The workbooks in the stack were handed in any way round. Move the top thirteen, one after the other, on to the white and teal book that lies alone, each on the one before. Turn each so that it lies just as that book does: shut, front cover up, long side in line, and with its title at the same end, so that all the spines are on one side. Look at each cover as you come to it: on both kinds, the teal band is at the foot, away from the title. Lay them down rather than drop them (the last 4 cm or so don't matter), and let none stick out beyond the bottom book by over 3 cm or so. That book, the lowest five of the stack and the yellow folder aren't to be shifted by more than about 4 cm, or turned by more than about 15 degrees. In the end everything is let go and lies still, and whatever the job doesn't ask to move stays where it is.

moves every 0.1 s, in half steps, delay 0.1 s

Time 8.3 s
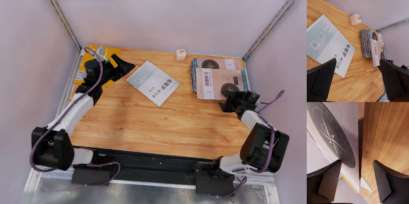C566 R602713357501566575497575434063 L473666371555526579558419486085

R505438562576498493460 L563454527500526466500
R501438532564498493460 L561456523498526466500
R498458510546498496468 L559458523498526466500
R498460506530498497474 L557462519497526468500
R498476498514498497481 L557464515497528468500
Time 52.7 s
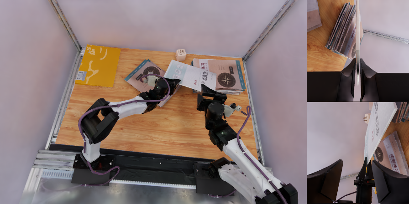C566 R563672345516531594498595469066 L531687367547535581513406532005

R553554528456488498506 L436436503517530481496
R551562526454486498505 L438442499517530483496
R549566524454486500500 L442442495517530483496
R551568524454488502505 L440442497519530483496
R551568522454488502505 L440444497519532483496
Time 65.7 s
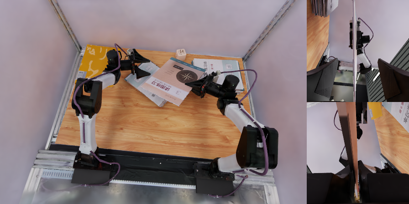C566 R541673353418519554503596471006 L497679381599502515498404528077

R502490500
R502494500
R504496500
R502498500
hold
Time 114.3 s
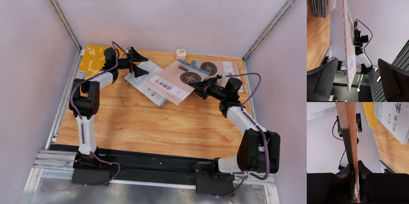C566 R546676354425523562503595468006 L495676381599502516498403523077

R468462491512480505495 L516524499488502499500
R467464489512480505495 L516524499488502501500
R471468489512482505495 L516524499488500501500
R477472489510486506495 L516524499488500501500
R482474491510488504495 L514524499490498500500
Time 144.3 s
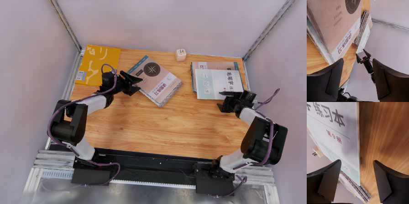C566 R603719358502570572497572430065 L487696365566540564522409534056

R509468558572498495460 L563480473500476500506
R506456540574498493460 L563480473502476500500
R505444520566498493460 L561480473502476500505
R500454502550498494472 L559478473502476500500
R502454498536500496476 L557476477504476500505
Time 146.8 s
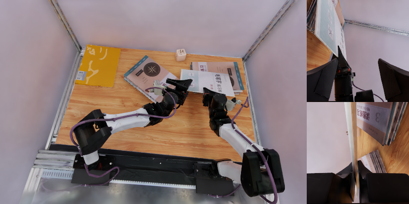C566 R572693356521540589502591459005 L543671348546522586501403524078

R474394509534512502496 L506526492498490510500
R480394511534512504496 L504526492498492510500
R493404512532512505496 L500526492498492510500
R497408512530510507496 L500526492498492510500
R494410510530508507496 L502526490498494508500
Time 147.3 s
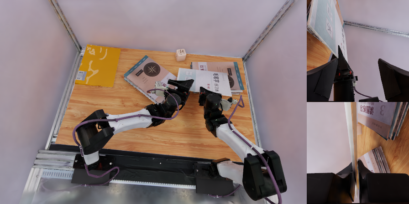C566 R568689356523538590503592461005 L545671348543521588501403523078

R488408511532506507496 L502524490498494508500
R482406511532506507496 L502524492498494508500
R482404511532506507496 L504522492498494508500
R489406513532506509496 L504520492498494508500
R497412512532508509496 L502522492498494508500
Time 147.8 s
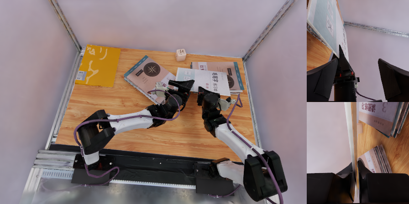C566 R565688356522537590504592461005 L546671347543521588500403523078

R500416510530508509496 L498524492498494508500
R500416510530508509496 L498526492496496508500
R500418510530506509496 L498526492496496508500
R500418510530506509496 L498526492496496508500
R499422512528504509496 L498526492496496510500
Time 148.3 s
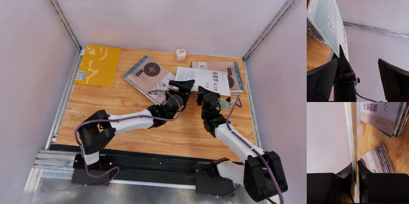C566 R565685356524535591503593464005 L546671347542521588500403523078

R499432512524504507496 L496522494498498508500
R497452512518502505496 L496516498498498506500
R498474508512500503496 L496510502
R498492504506500502496 L496508500
L498506500
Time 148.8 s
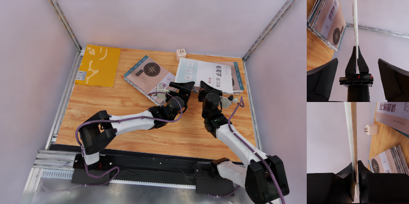C566 R565676358525525594499597475005 L546673346540523589503403524078

R500508500 L498504500
R498512498 L498504500
R500514498 L498504500
R500514498
R500514498
R500514498
R500514498
R500514498 L498504500
R500514498
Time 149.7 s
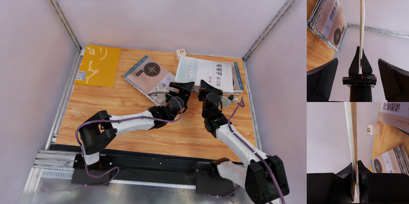C566 R565675358525523594499597476005 L546674346540523589503403524078

R500514498
R500514498
R500512498
R498508498
R498504498
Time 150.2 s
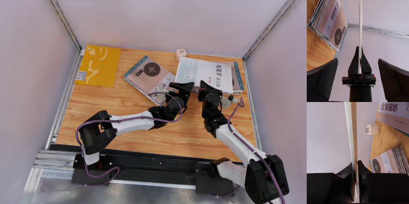C566 R565677358525525594499597475005 L546674346540523589503403524078

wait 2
L507502524498500498500
L514506549494500496500
L523510567496500496500
L524504583
L519496565498500496487
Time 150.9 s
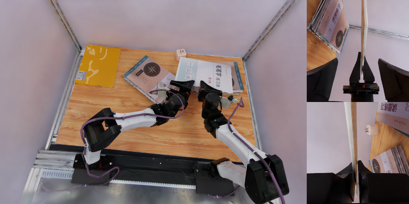C566 R565677358525525594499597475005 L547677352540525588504403526078

L518488543500502496487
L515482521500504496460
L512480509500504496460
L508482508500502498460
L506482510500500498466
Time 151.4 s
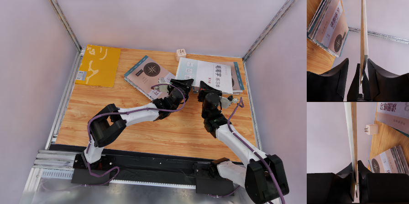C566 R565677358525525594499597474005 L549679358540526588503404527029

L504482510502500498475
R500492502 L504486510500500500490
R498488504 L504490508
R498488504 L502490508
R498490504 L500492506
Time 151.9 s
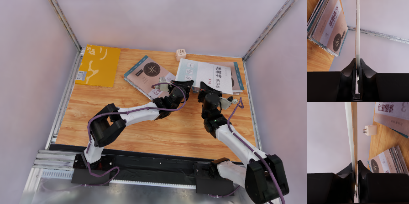C566 R566678357527526593498596473005 L550678359541526587502404528005

R496490498502496500521 L500492504
R494490494502496500521 L500494504
R486484467502496500538 L500494504
R483484437498498500522 L500486500504500494496
R485488433498500498514 L500484500504500494496
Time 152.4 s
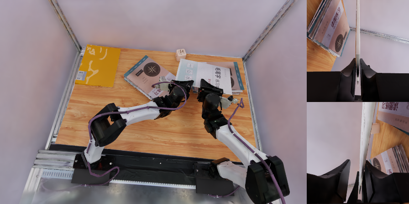C566 R562673355522522595499597478044 L550679359540528587505404528005

R495502422492506498516 L484484503506512492496
R500510422490510498515 L466490504506524494496
R507526436486512497511 L464492504506522494496
R520568455470508493500 L448474506508522492496
R529602479455504488500 L444436505513522481496
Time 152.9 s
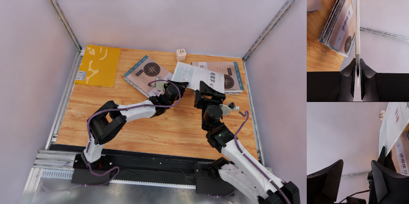C566 R557662343517514597495599486059 L544688362543533584512406531005

R525624487445496488500 L434422507517524477496
R522608489452494490500 L450414502517522475496
R528598493454494494507 L448418508519520477496
R534590494454494496507 L448428504517522479496
R546590500452494498506 L438438503517526481496
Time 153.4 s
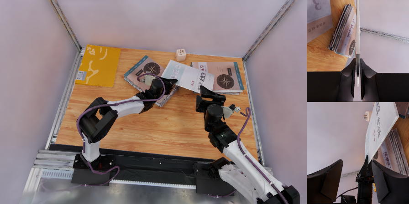C566 R561673342515531594499595469065 L530690367551534579514406531005

R534576496458496498500 L452438498515522481496
R532576499458494498505 L448436502517522481496
R532578499456492498500 L450434500519524481496
R546582504452494500500 L440438501519526483496
R540574498458496500500 L454436496519524483496
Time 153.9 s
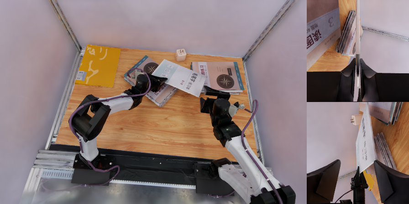C566 R569680345514545588498589455070 L516693372557535574515406532005

R534574496458492500500 L450438498519522485496
R534574496456492500500 L450442496519524485496
R548578504452494500500 L440446497517528485496
R540570498458496502500 L456446492517526487496
R534574496456494502508 L450450498517524487496
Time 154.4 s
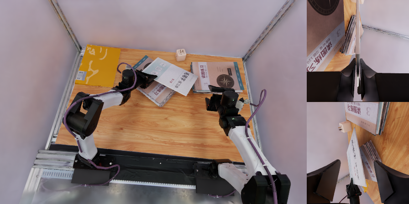C566 R577688349512559580498581441070 L501693377562533571515406531005

R534574496456494504508 L454456496518524489496
R546576504452496504506 L446464498516526489496
R542572498456496504500 L458468496514524491496
R544576498452496506505 L456474502514524491496
R546580502448494508505 L462480506512526493496
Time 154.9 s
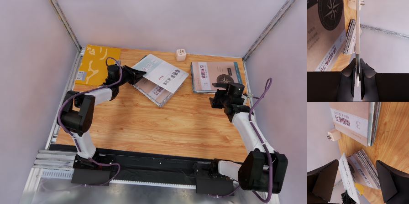C566 R583694354510569572499572431078 L488692381566530569515405528005

R548580504446496508500 L468482507512526493496
R550584506444496509500 L472478507512522493496
R546584500442494511500 L480476503510520494496
R542576498444496511500 L494476496508520494496
R538568492448496510500 L506478492506518494496
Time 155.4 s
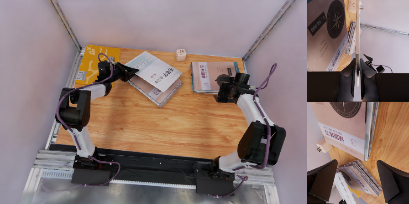C566 R594703366506583556500556417082 L479692386571527565515404524005

R527560481450498510500 L511480487504516494496
R521552475454498510500 L513482485504514494496
R519546473458500510500 L513482485504512496496
R514546465462500510500 L511484487504510496496
R512544461464502510500 L511482487504510496496
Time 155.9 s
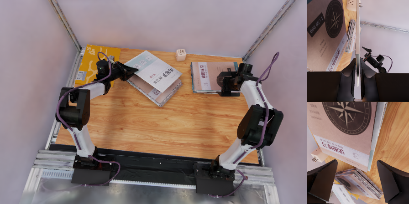C566 R599707372504589546502546411082 L479692385573526563515404523005

R510542462466502508500 L512484489504510496496
R510538465468504507500 L510484494504506496496
R511536467470504507500 L506486496
R512536465470504507500 L504490500
R512536461470504507500 L502490500
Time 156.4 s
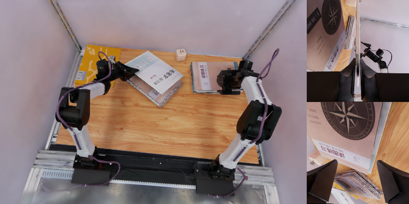C566 R600708374503590543503543410082 L480691384576525561515403521005

R510536458472504507500 L502492500
R506534454472506507500 L500494502
R504532452474506507500 L500496500
R504532454474506507500
R504532454476506507500
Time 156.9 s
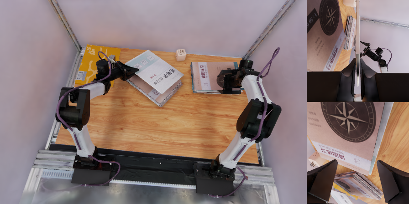C566 R601709374502591541503541409082 L480690384576524561514403520005

R504530458476506507500
R500524464480504507500
R497516470484502505500
R493506480490500502500
R495500488
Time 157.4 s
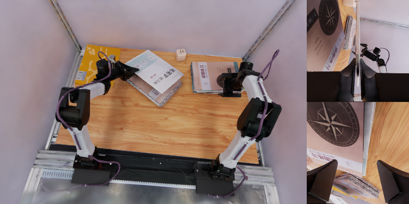C566 R601713369501595532500532405082 L480690384576524561514403520005

R498498496
R498496502
R498496504
R500494504
R498496504
R498496504
R498496504
R498496504
R498496504
R500496504
R500496504
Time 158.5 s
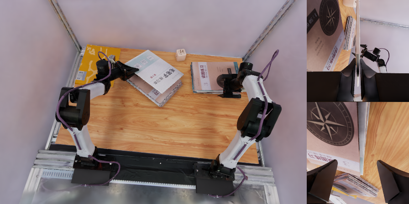C566 R601713368500595531500531405082 L480690384575524561514403520005

R500496502
hold
hold
hold
hold
hold
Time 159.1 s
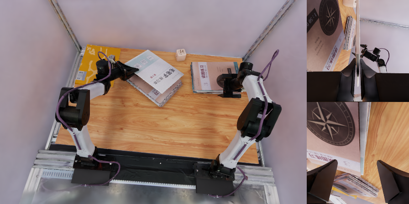C566 R601713369500595531500531405082 L480690384575524561514403520005

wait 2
R508518510500496500500 L504524502494500504496
R517540519500492500500 L508546504490500508496
R515552519500492500500 L508568506486500511496
R513564513498494502500 L508584508485500513496
R508566504 L508598504483502513496
R508562498 L504608500483502513496
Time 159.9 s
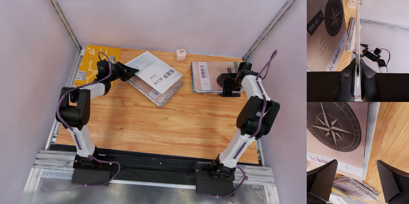C566 R602716372500594534503534406082 L479694384574527562516404523005

R505570486494498502500 L502598498479502517514
R503580474492498502500 L502586498477502519514
R504590456490498502500 L504576498473502523526
R506594446492498502500 L506576502471504525516
R507576432492498502500 L504564498469504527523
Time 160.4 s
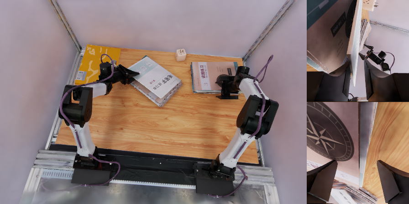C566 R602722372498593538503538407082 L479703385571539559524408532031

R506572408486500501500 L500558490465504528513
R507568386480500499500 L483562469469502521508
R506566366472500499500 L468560451475502517500
R506558360468500501500 L453546432481502513500
R504552362468498501500 L444528420484504509500
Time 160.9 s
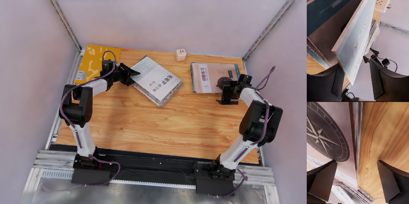C566 R603723365499589545503546411083 L478707382568550554532414540044

R501526384468498501500 L445498434494502502500
R498500406470498501500 L456482448504504496500
R495474430472498501500 L472480453506508492500
R496452448478498501500 L480488455506510490500
R503444478502498500493 L490500464502512490500
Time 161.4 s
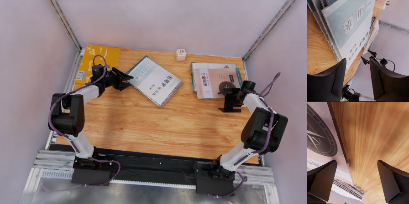C566 R602721351498593536502536407083 L469701372568547557529412538044

R508444502524498499493 L499506474500514490500
R507472514540500500491 L509510486496516490505
R505500522546500502500 L513514487494516490505
R502516536552498502493 L518514493491516488507
R504514552558498501500 L520514499489516488500
